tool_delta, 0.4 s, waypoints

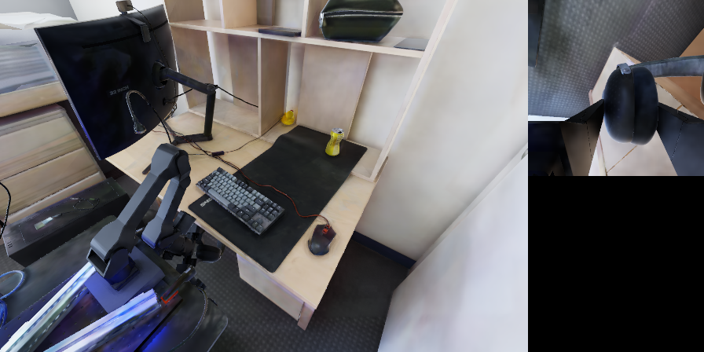R -242 773 437, 34 90 28, 7 -32 95, 46. Camera 618, 0 65 76, 100 0 0

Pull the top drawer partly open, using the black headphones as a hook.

R515500499499509540456
